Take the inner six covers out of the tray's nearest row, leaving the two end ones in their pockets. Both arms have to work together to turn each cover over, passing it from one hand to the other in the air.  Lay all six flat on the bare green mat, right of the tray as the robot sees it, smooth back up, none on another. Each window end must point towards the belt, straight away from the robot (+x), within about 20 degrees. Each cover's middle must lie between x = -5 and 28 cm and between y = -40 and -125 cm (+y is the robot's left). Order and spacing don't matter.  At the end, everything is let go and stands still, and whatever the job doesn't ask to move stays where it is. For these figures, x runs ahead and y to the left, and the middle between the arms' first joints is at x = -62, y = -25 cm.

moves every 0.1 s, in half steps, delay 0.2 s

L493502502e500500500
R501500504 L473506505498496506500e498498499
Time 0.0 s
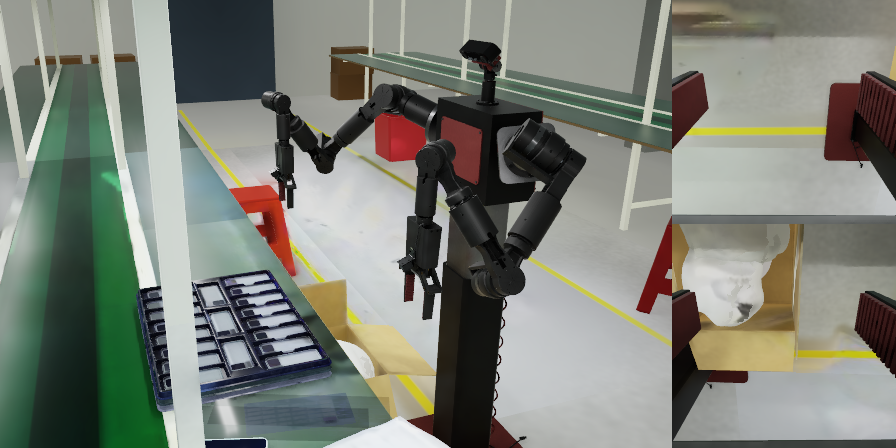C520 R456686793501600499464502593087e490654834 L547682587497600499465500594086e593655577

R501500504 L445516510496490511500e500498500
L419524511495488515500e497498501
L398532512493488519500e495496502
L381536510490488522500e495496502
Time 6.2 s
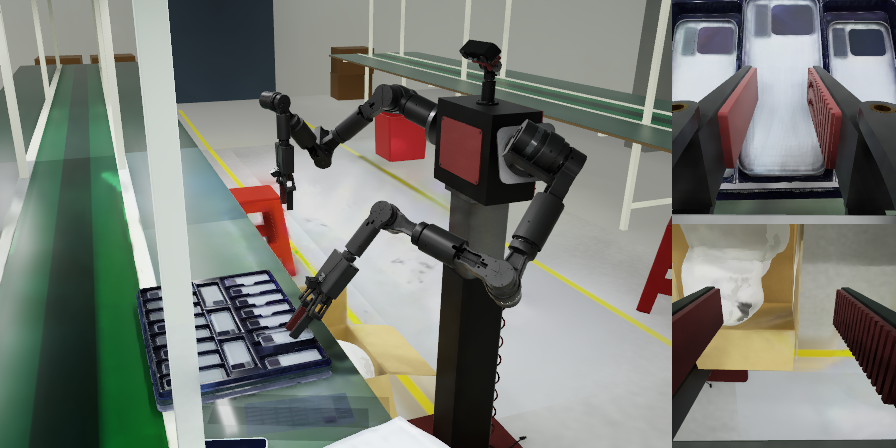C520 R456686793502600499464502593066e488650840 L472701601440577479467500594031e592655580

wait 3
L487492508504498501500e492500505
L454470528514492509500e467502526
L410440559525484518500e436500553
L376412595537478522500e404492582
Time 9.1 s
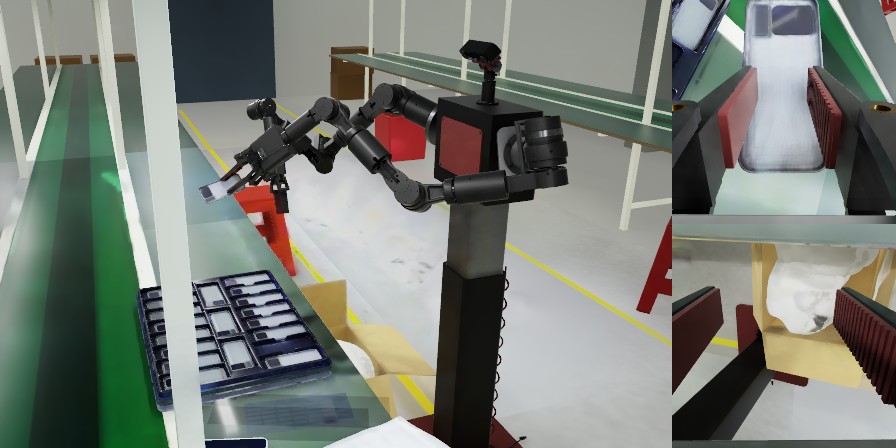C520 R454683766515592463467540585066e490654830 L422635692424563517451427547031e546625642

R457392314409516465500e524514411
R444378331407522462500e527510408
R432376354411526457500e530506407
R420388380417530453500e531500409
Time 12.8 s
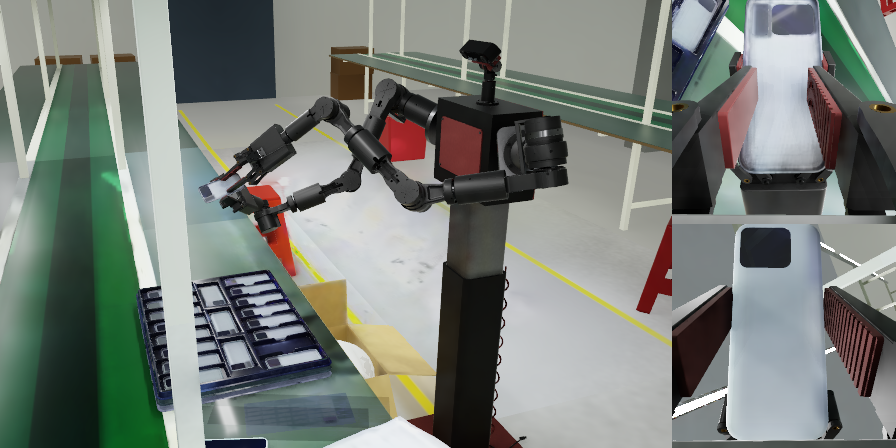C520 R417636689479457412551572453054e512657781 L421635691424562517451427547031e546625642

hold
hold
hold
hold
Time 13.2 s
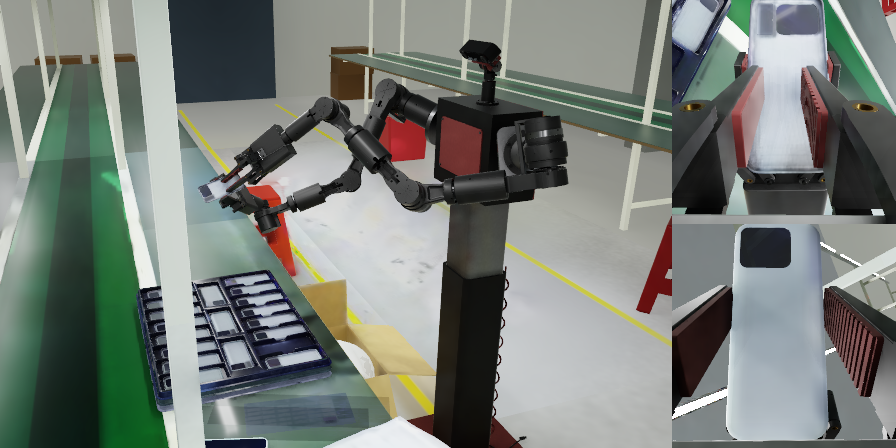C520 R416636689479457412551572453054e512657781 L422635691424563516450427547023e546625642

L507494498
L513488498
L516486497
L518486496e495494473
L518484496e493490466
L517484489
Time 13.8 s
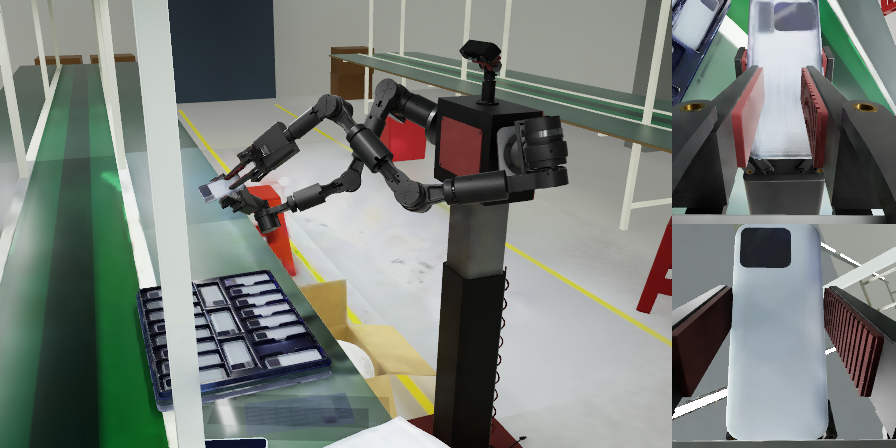C520 R416636689479457412551572453054e512657781 L424633691424563517450427547023e546625642

L509490493
hold
hold
hold
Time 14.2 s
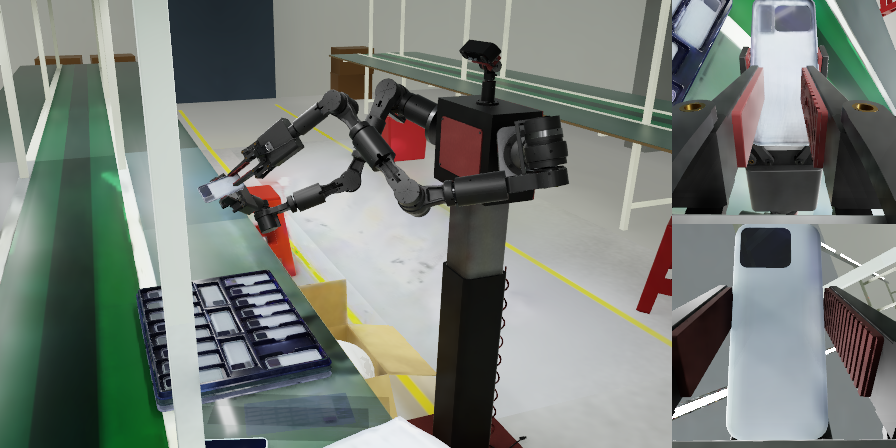C520 R416636689479457412551572453054e512658782 L427630690424562517451427547023e546624638

R502504501505498504500e495502507
R504518499521496512500e484506526
R508540501542492524500e471512551
R510570508564490536500e456514580
R508608526580488542500e447512604
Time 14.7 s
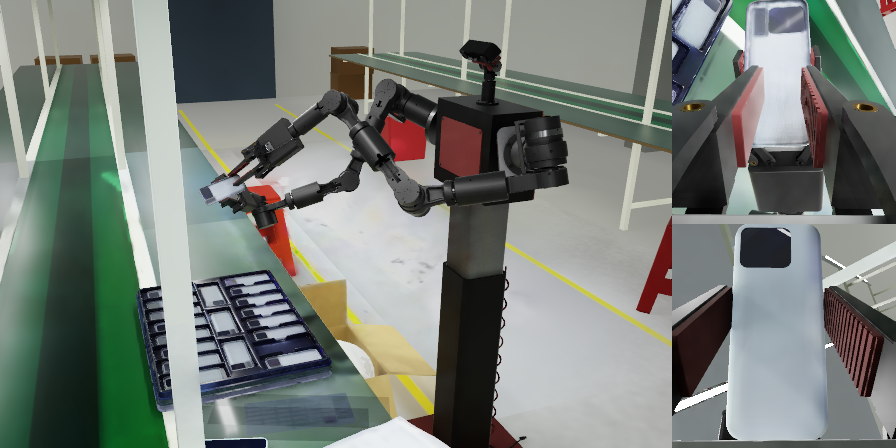C520 R418639689484466407547580463054e510658786 L427630690424562517450427547023e546624638

R502646554596490548500e442504624
R490674592606494553500e442496641
R479688633609496559500e447482651
R468682669608496560500e452466655
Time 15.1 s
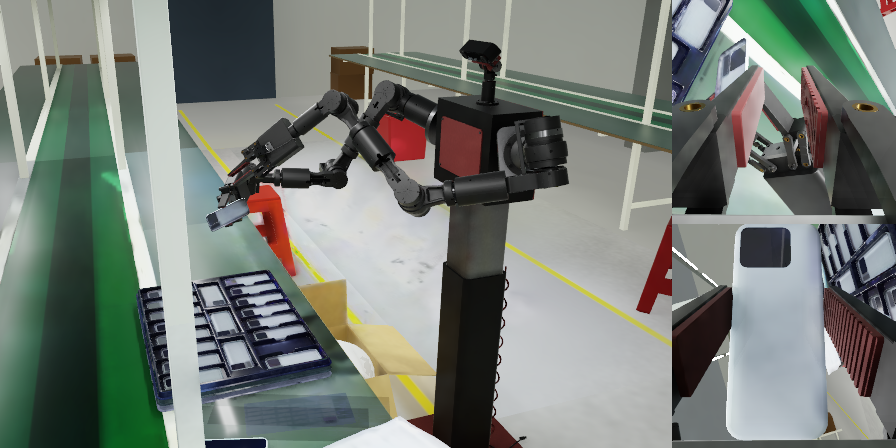C520 R419663696494522403521596520054e500660807 L427630690424563517450427547023e546624638

R463658695603496561500e458450651
R464624704595492560500e466438641
R471592696584490556500e475430627
R482560672570488549500e482428608
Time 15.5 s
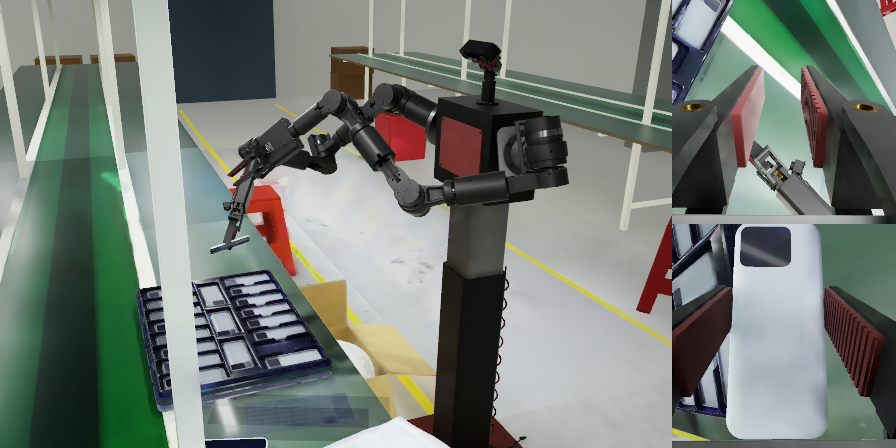C520 R413697730473577442487557581054e491653836 L427630690424563517450427547023e546624638

R491538641554486539500e488434587
R497522603539486527500e494446564
R501512562522490516500e497466537
R502502524508496507500e499486515
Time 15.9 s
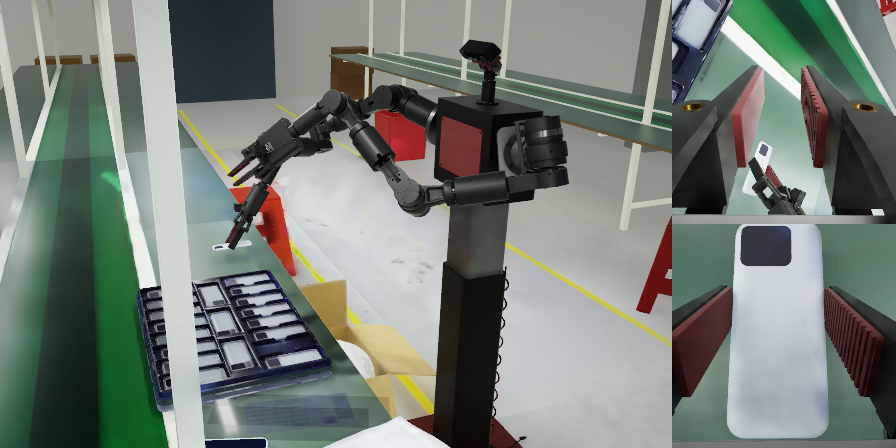C520 R409709762450583476469509595054e487640856 L427630690424563517450427547023e546624638

R502502507
hold
hold
hold
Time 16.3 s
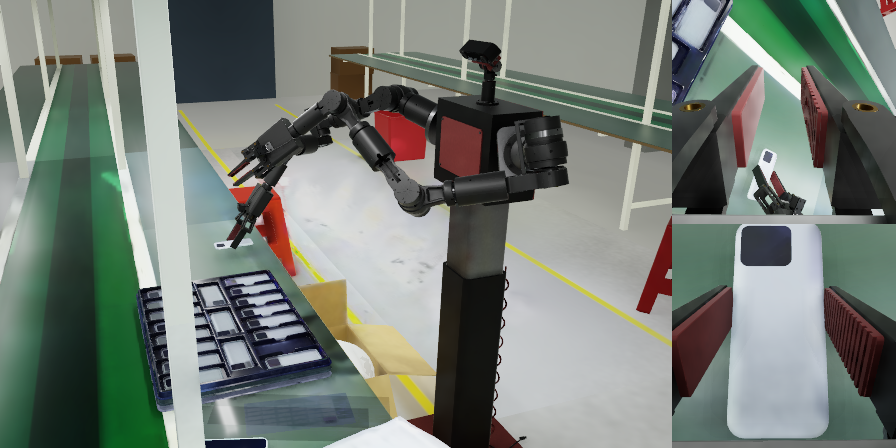C520 R409710767446582480466501594054e487637861 L427630690424563517450427547023e546625636

L499510480496500501500e503508486
L498538423482500502500e508526448
L504582355464502504500e522548399
L525630303449504499500e543564358
L560676281436510489500e566566337
L600706283430518481500e587558330
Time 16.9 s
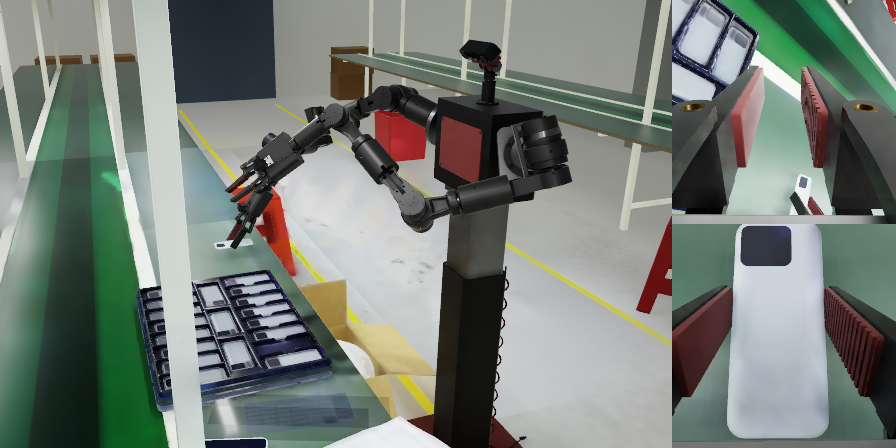C520 R409710767446582480466501594054e487637861 L428641671423563507453436560023e549631623

L636722302432522471500e604544338
L655710331440524465500e604524361
L645670370454522468500e590510394
L600608417471514479500e559502436
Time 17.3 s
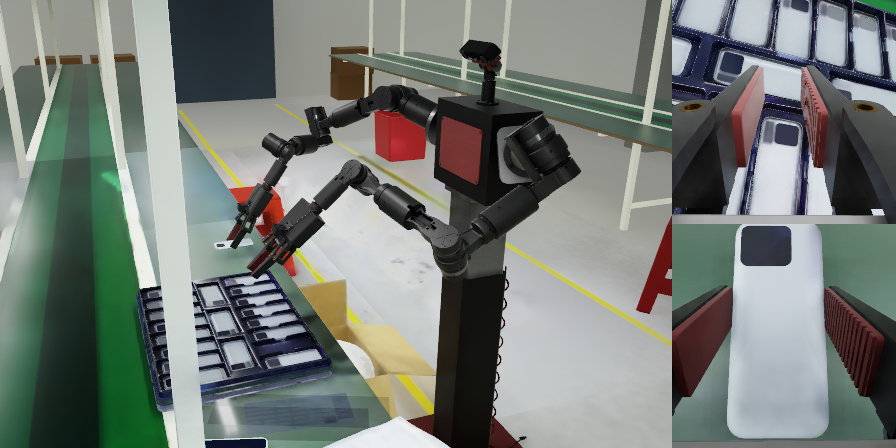C520 R409710767446582480466501594054e487637861 L449682631432572485458478588023e565641593

L542544466488506491500e524498475
L509508493
hold
hold
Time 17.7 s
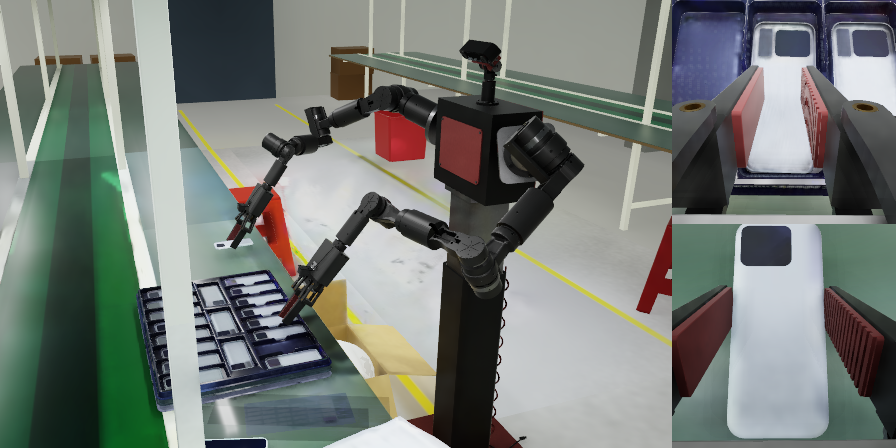C520 R409710767446582480466501594054e487637861 L466701616440577478464499593023e576642580

hold
R500504500 L498508499500500500490
R500510500 L500518500500502500490
R500514500 L500520500500502500493
R502514501 L501522498
R502514501 L501522498500502500500
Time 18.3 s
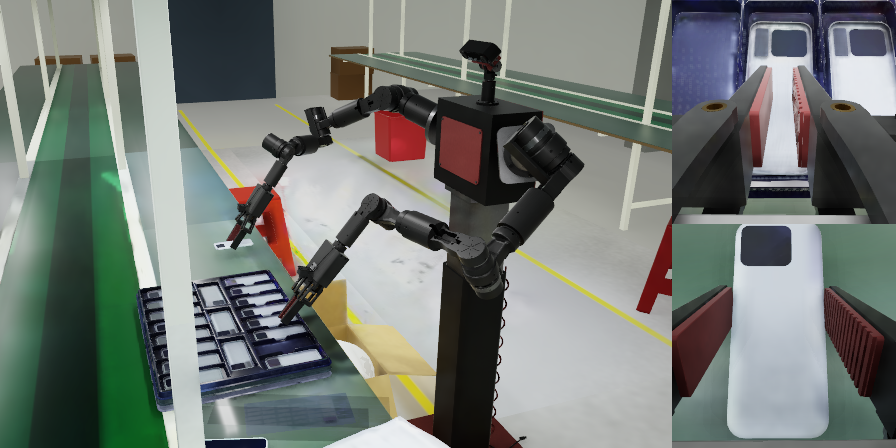C520 R409711767446582480466501594054e487637861 L466702617439577478465499594012e577642580

R502514501 L500522500
R500516500 L500520500
R502518501 L500518500
R503514499 L500514500
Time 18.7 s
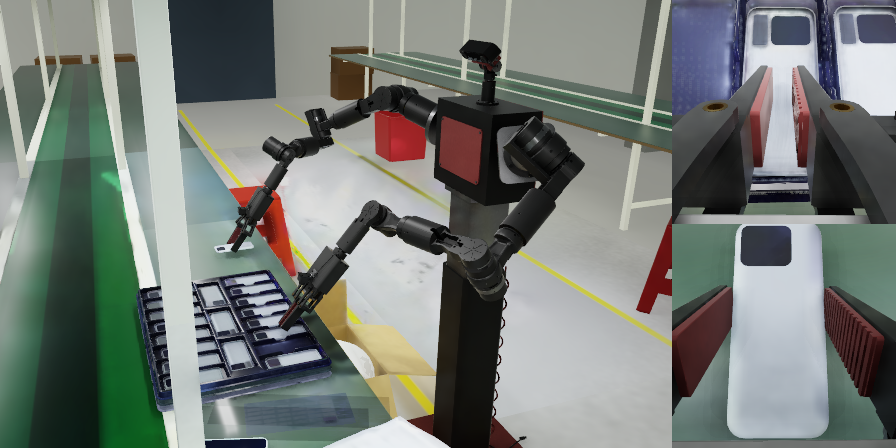C520 R409714767446582480466501594054e488638860 L466706616439577479467499594012e578644579

R501512498 L500512500
R500508500 L499508502
R500506500 L502508501
R500504500500500500514 L502506501500500500524
